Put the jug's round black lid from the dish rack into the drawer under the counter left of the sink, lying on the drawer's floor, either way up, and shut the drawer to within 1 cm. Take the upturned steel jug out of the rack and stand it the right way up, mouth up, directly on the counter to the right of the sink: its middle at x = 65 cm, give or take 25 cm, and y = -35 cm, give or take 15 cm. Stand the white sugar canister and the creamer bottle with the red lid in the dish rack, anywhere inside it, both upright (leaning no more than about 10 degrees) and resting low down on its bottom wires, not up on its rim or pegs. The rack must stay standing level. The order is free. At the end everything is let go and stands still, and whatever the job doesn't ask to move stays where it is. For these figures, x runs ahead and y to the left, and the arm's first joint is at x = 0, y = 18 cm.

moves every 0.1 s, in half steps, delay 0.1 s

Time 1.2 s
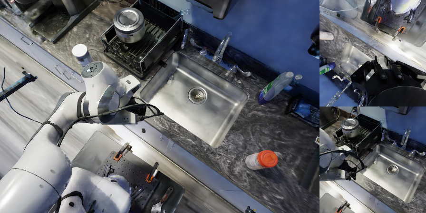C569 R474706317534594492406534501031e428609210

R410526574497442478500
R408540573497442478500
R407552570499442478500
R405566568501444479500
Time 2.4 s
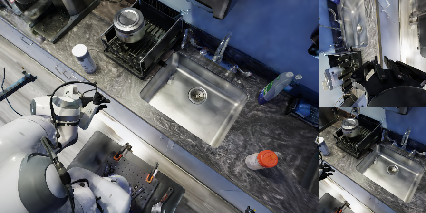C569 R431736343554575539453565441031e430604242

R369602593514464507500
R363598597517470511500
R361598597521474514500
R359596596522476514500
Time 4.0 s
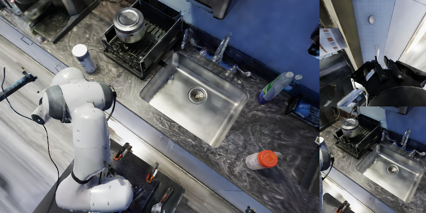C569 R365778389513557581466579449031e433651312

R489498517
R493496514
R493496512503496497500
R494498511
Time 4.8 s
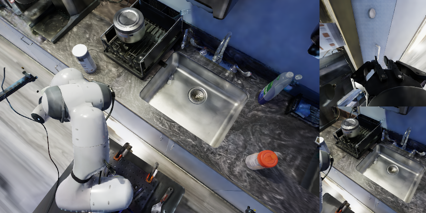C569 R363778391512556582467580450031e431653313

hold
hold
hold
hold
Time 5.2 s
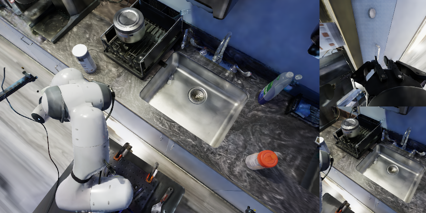C569 R363778391512556582467580450031e431654313

R502514518
R504528536
R506544553
R505556563
R501556562
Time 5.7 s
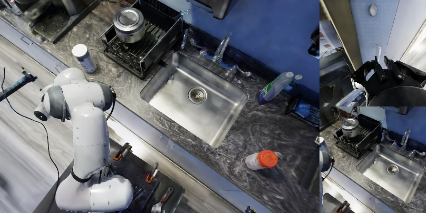C569 R365781396512556582468580450031e432657314

R498554559
R495544549
R495534543
R492522529
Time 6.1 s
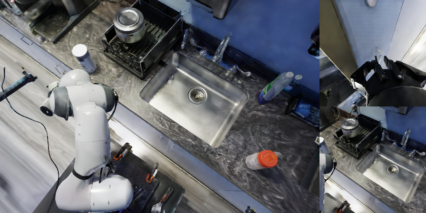C569 R366788404512556582468580450031e431665316

R492512516
R491506507
R492502504
R495500502
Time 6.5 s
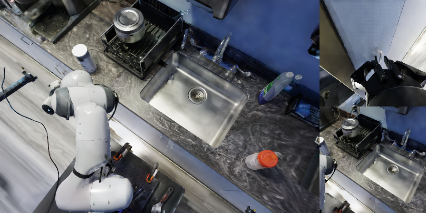C569 R366790407512556582467580450031e431668317

R497500503
hold
hold
R498500499500500500469
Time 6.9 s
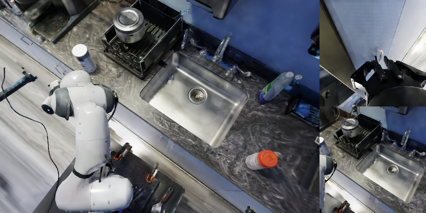C569 R365790407512556582468580450031e430668317

R501500498500500500469
R501500498500500500472
R501500498500500500482
R501502498499500502489
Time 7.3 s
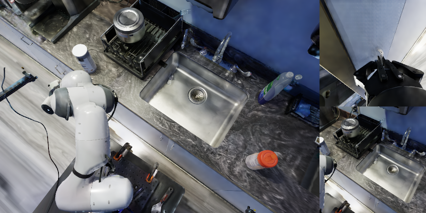C569 R365790407512556582468580450011e430668317

R501502498499500502489
R501502498499500502489
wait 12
R482502472
R464502447
R441502415
R421502384
R403502361
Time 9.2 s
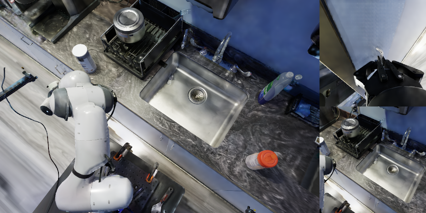C569 R363790405513555583468581451011e428668317

R395502349
R396502348
R398502353
R410502372
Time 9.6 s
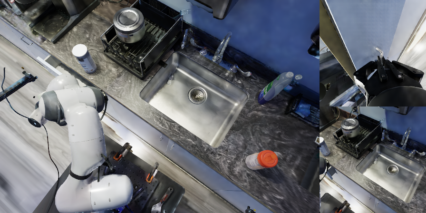C569 R351790388513555583468581452011e421666314

R423500389
R447500423
R468500452
R484500475
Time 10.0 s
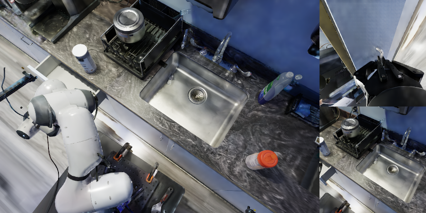C569 R341790374513555583468581451011e413666311

R494500487
R495500490
R495500490
R495500490
R495500490
R493486468497500503540
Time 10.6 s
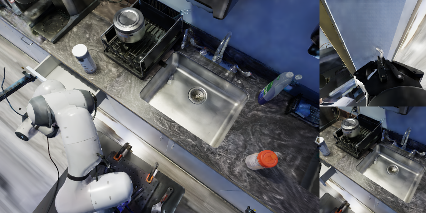C569 R340790373512555583468581451011e413665311

R489472447497500503540
R501452420495500502540
R523432406496502501531
R573418403494504500522
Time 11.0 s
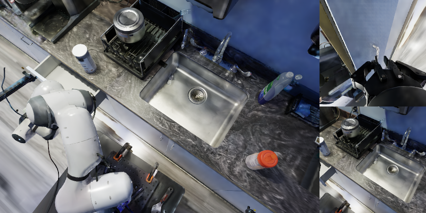C569 R337789366510558581467579448035e413663310

R622406410494506500513
R660400417493508502500
R679400418491506501500
R685398422488508504500
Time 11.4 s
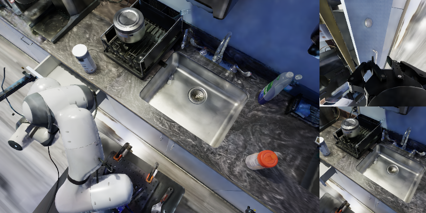C569 R346780353510563577464574444052e420649307

R688396427487512508500
R685392454482522515500
R683390477479530518500
R673394503475536521500
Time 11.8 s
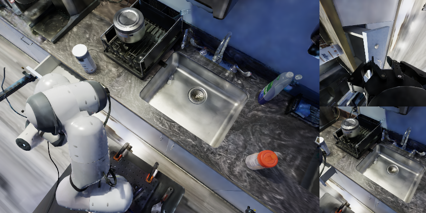C569 R367769345508573568454563437052e436630298

R664400517475540521500
R655408524475540521500
R647414523475540521500
R642416526474542520500
